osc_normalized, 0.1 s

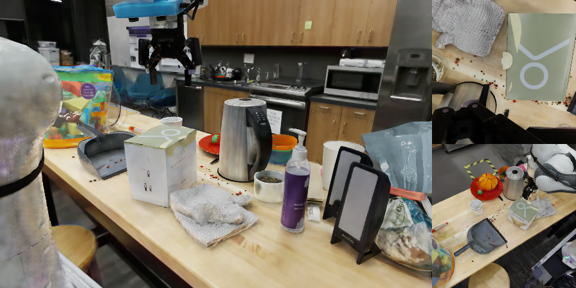R 390 63 279, 0 0 -100, -22 97 0, 88. Camera -91 -407 364, 77 55 -33, 58 -82 0

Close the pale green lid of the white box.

[0.001, 0.003, -0.001, 0.000, 0.000, 0.000, -0.99]
